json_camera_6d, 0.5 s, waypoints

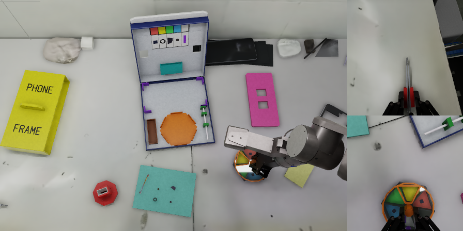R 217 126 840, -20 27 94, 31 -89 32, 15. L -510 225 813, 52 36 78, -13 93 -34, 18. Camera 863, 1 -34 -94
{"right": {"position": [0.217, 0.126, 0.840], "rotation": [-0.928, -0.360, -0.100, 0.312, -0.895, 0.320], "gripper": 0.015}, "left": {"position": [-0.510, 0.225, 0.813], "rotation": [0.844, -0.071, -0.532, -0.134, 0.931, -0.338], "gripper": 0.018}}

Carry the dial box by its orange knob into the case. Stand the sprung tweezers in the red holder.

{"right": {"position": [0.218, 0.121, 0.821], "rotation": [-0.928, -0.360, -0.097, 0.313, -0.893, 0.323], "gripper": 0.000}, "left": {"position": [-0.509, 0.219, 0.794], "rotation": [0.845, -0.074, -0.530, -0.135, 0.929, -0.345], "gripper": 0.000}}
